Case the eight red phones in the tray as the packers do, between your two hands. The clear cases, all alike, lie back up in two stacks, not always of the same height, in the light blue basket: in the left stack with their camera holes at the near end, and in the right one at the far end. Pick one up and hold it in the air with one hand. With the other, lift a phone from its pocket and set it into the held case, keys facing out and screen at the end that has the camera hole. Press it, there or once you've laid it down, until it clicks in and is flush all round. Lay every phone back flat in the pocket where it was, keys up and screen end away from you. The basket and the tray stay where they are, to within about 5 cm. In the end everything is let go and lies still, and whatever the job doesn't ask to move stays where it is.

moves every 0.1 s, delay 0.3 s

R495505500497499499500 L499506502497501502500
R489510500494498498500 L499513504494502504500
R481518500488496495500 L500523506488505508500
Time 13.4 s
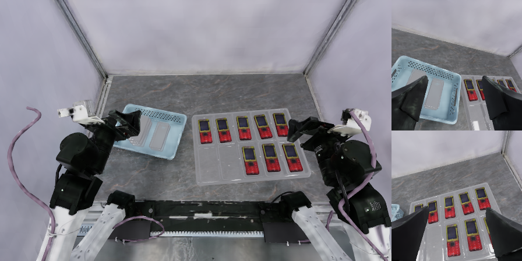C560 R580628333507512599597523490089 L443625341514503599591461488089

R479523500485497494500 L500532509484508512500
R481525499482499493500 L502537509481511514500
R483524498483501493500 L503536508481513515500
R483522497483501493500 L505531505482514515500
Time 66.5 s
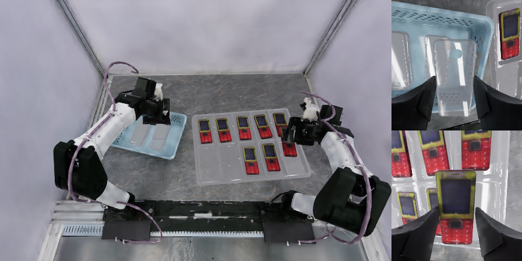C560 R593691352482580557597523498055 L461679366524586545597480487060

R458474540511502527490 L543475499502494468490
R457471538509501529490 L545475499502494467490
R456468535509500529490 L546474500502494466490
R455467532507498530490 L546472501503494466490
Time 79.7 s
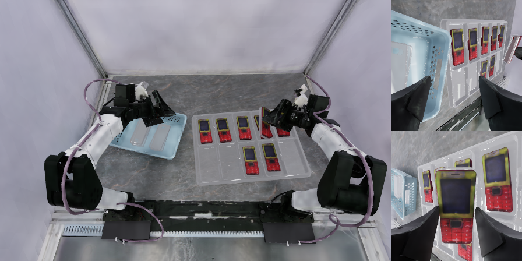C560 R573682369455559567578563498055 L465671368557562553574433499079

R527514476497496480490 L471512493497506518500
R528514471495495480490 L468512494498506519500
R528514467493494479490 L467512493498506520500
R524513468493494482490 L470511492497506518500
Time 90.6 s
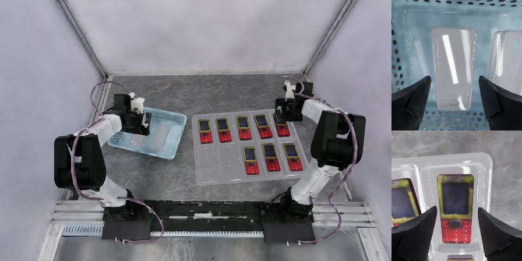C560 R599707386499586551600501500063 L430702369510587548598500480079

R500502499
hold
hold
hold
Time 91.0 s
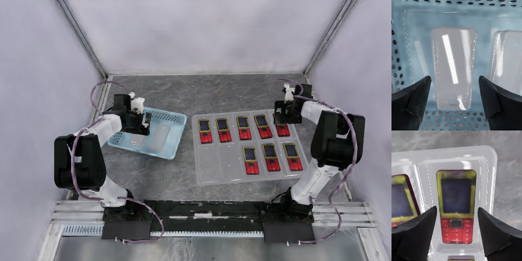C560 R599709384499587549600501500063 L430702369510587548598500480079

hold
R500500500499500500476 L500500500500500500465
R500500500499500500476 L500500500500500500465
R500500500499500500483 L500500500500500500475
R500500500499500500485 L500501500500500500485
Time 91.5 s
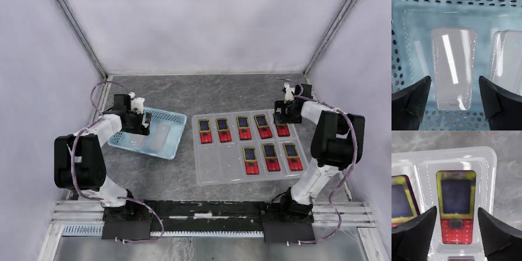C560 R599709384499587550600501500060 L430702369510587548598500480075

R500500500499500500485 L500500500500500500485
R500500500499500500485 L500500500500500500485
R500488500 L500483500
R500476500 L500466500
R492460499499500503490 L502443500501501500490
R485446500500500505490 L503425504504502499490
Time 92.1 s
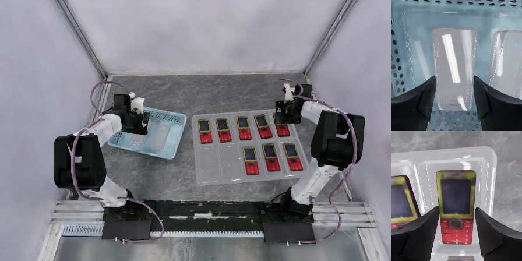C560 R599709384499587549600501500055 L430702369510587548598500480060

R469441498499500511490 L513425497510506497490
R455439495499501516490 L522434485513510496490
R447446492498501520490 L528455477513512495490
R445454490497502522490 L531468478514513495490
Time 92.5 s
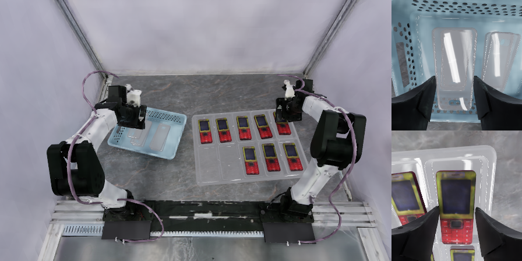C560 R598703384498589545600502501055 L430686370511585551598500479060

R455464490497502520490 L528485483510512495490
R456467489496503520490 L528492488511512495490
R455466490496503521490 L528488493514513495490
R459468492497503519490 L526487496515512496490
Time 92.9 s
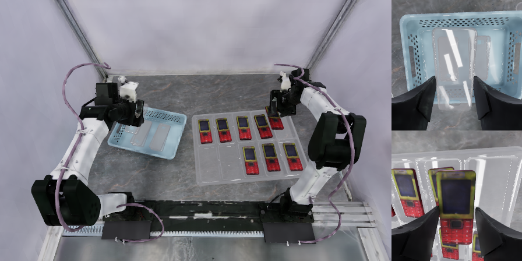C560 R584692384484590541599517501055 L435669364519575564596500471060

R456467491496502519490 L528481496518512495490
R455467488494502520490 L529478498520513495490
R461469489495502518490 L527483499517511495490
R459468487493503518490 L528481498518512495490
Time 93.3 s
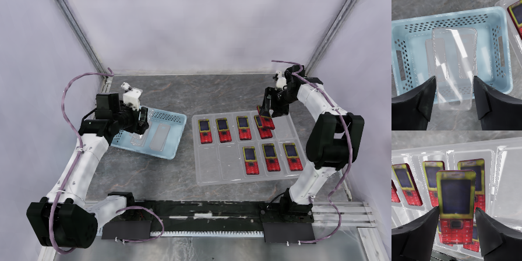C560 R573688381472589536595531498055 L442667358529567569592500461060

R458468484491503519490 L529479497519512495490
R463469485492503517490 L526483498516511495490
R460468483491502518490 L528479496518512495490
R459467481489502519490 L528477496519512494490
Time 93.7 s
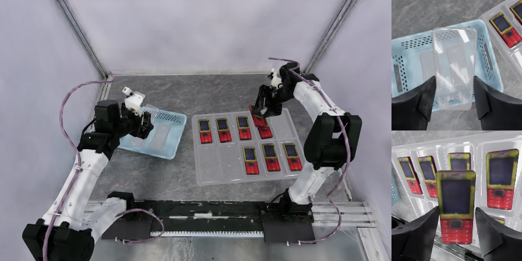C560 R562683379461587530590543494055 L448662355539554575588503452060

R465469483490502517490 L526481497517511495490
R463466481488502518490 L527479495518511495490
R462466479486503518490 L529476495520511494490
R468470481487503516490 L525480496517510495490
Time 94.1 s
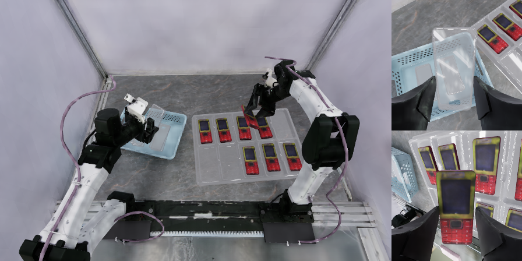C560 R552677375451584523584553489055 L455658351549540577583507444060

R465468478486502517490 L526477494518511494490
R465465476484502517490 L527474494520511494490
R470468479486502515490 L525478495518510495490
R468464478484502516490 L527477493519511495490
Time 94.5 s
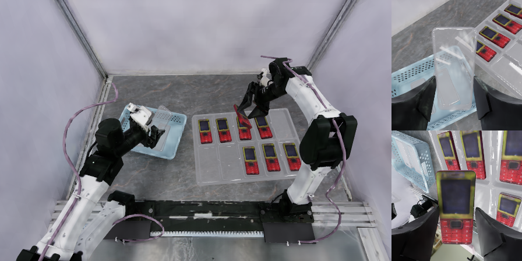C560 R543670371442580516578560482055 L462654347559526577577513437060

R467463475482502517490 L527472492521510494490
R473467478484502515490 L523475494518509494490
R472463475483502515490 L525475492519510494490
R472460473480502515490 L525473492521509493490
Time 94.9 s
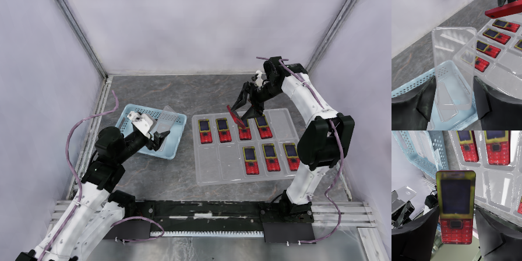C560 R535664366434575508571565473055 L468649344567511573571520432060

R477463478484502513490 L521477493518508494490
R475461476481501514490 L524474490519509493490
R475459473479501514490 L524469490521509492490
R480464477482501512490 L520474492518507493490
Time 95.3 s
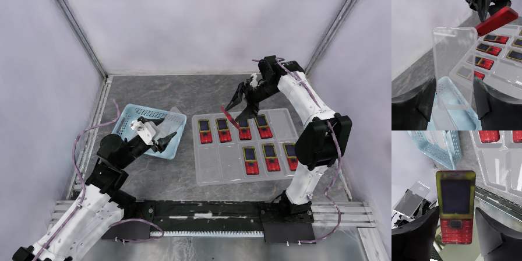C560 R528658361428570499565567464055 L476645340576497565563528428060

R477461474480501513490 L523475490519509494490
R476458471479501513490 L523476490520509493490
R479462475481501512490 L521479490517508494490
R476460473480501512490 L522479488517509494490
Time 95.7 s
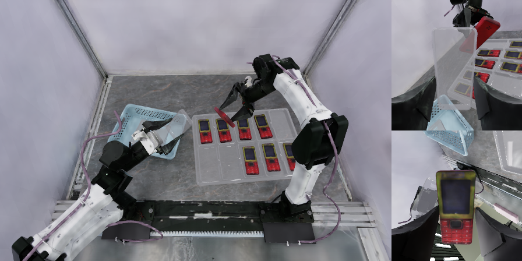C560 R522651356424564490561565455055 L482639336581483556558537427060

R474459472479502512490 L520476488517508493490
R478462476482502511490 L517478490515506494490
R478462475484502511490 L516483490513506494490
R481463476487502511490 L512485492512505495490
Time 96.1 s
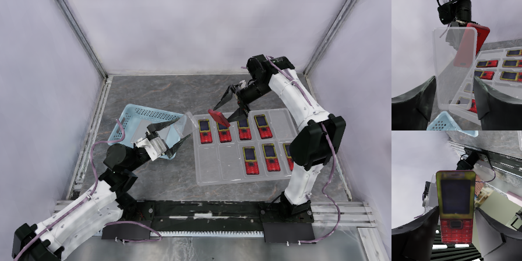C560 R515645350420557481557562446055 L488635333585472545553545428060

R482464476488502511490 L511487493511505495490
R488466478492501510490 L509490495508503496490
R490467480494501510490 L508493495506503497490
R492470482496501509490 L507494495505502497490
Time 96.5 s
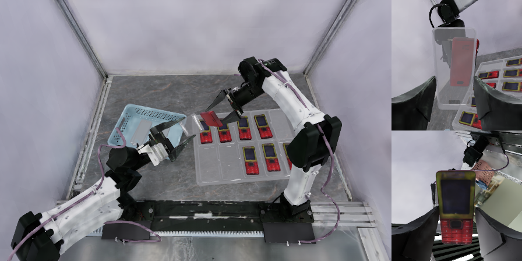C560 R508641346418552474555555437055 L492631330586464536550552431060

R492473482496501508490 L506495497504502498490
R492473482497501508490 L507497498503502498490
R494474483498500508490 L506499499
R495475484498500508490 L506499500
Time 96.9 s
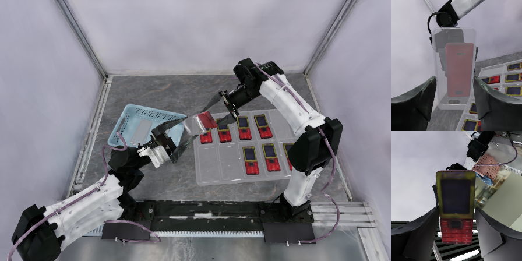C560 R504639343417549473553553434055 L494629329587461531549555432060

R495476485499500508490 L505501500
R495477484499500508490 L504501501
R498476485499500508490 L504501501
R500476487499500508490 L503501501
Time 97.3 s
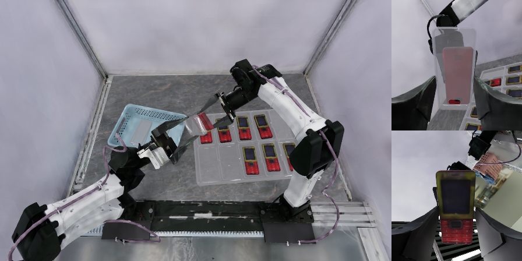C560 R501638341417548473552552433055 L495628328587459528548556433060

R502476489500499507490 L503501501
R503477489499499507490 L501500502
R503477488499499507490 L500500502
R503477488499499507490
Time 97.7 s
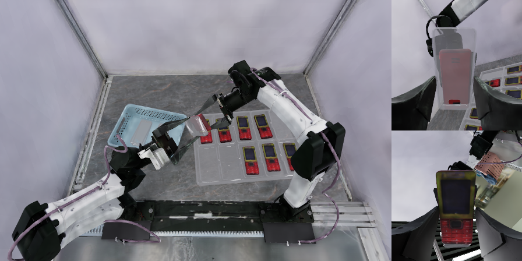C560 R500638340416547473551552432055 L496628328587459527548556433060

R503479489499499506490
R503484491500499505490
R501493496499499503490
hold
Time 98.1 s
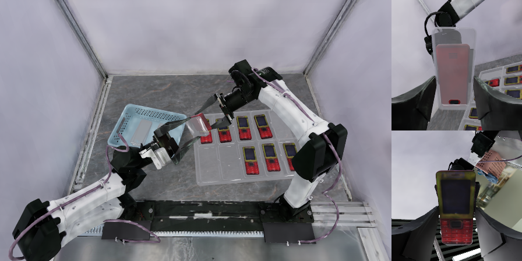C560 R500635339415545473550554432055 L496629328587459527547556432060

R500505502
R500506502
R500506503
R500505503
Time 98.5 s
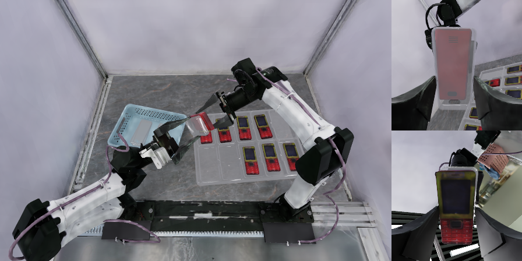C560 R500631336413541473548556433055 L496629328587459528548556432060

R500504503
R500504503
R500504503
R500503503
R500503502
R500502501
hold
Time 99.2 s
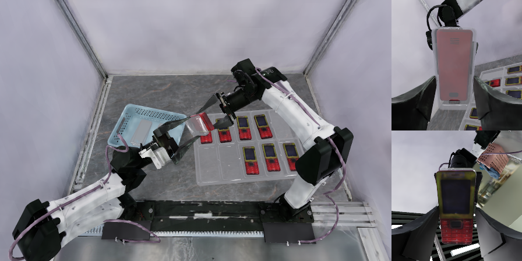C560 R500632336413541472548556432055 L496628328587459528548556433060

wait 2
R499499498
R497498496500499500490
R496498495
R495498493500498500490
R492498491500498501490
R489498490499498503490
R486498488499498503490 L504501503
R484497487499498504490 L508500505
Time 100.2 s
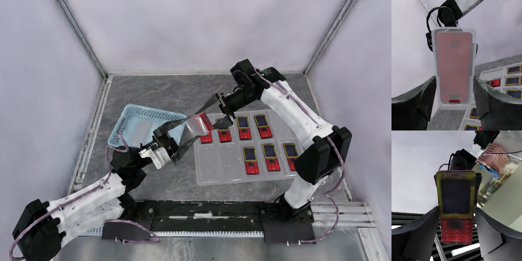C560 R500632336414542471549555432055 L496628328587459528548556433060

R482493482500498503490 L511497505
R479492478501497503490 L513494505503502499490
R481489476502496503490 L511493503503502499490
R482488474502495503490 L510493501502502499490
